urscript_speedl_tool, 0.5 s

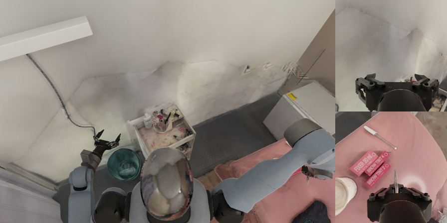R 716 1039 279, 36 93 7, 87 -30 -40, 8. L -336 971 513, 26 27 93, 96 -3 -26, 103. Camera 1398, -2 83 55, 100 2 0

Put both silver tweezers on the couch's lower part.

speedl(in_tool([-0.074, 0.037, 0.000, -0.02, -0.04, 0.29]), a=5) # right
rq_move(255) # right
speedl(in_tool([0.000, 0.000, 0.000, 0.00, 0.00, 0.00]), a=5) # left
rq_move(0) # left
